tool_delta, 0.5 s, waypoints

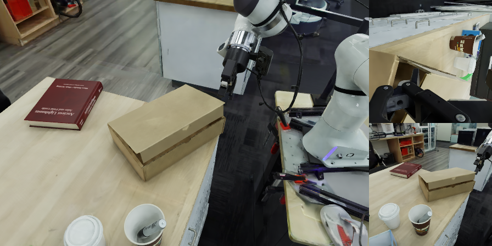R 113 480 544, -34 52 -78, -21 -85 -48, 88. Camera 640, 0 73 69, 100 0 0

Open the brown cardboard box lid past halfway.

R502500499500500500500
